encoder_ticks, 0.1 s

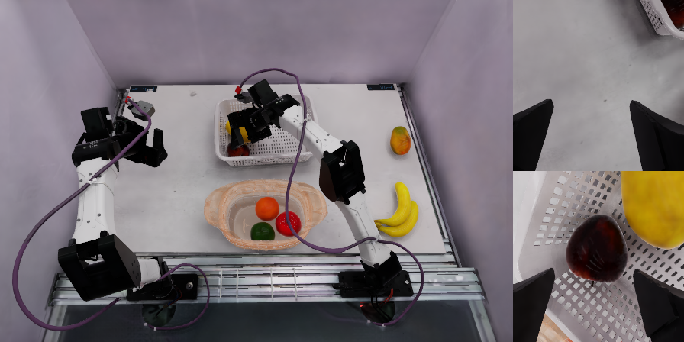R joints 33 142 134 -48 -23 11, 443 74 96, 21 61 -77, 55 -72 -42, 84. L joints 15 76 70 -43 29 28, 340 327 215, 69 -32 -65, -41 -91 2, 84. Camera -172 19 959, 50 1 -86, -1 -100 -2
2425,3661,3571,1503,1785,2174,84,2222,2907,2846,1559,2380,2361,84

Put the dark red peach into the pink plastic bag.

2439,3646,3475,1607,1806,2193,84,2222,2906,2846,1559,2380,2361,84
